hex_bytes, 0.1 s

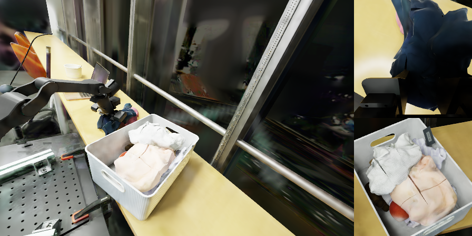R -267 478 700, 14 89 43, 94 2 -34, 27. Camera 545, 11 48 87, 98 -22 0

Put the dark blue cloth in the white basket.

8477F576B80284E7FEFFF
